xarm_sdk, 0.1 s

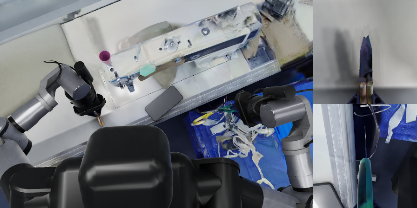R 217 -361 162, 17 20 -97, -91 -34 -23, 9. L 241 162 20, -27 -10 -96, 34 -94 0, 12. Camera 120 -81 1226, 12 0 -99, -6 -100 0
right.set_servo_cartesian([217.0, -361.0, 161.5, -166.7, 7.3, -68.1])
right.set_gripper_position(78)
left.set_servo_cartesian([241.4, 162.3, 19.9, 179.8, 17.1, 20.0])
left.set_gripper_position(103)

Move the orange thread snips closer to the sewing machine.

right.set_servo_cartesian([217.2, -361.2, 161.5, -166.6, 7.3, -68.1])
right.set_gripper_position(0)
left.set_servo_cartesian([240.2, 161.5, 16.6, 179.8, 17.2, 19.9])
left.set_gripper_position(0)
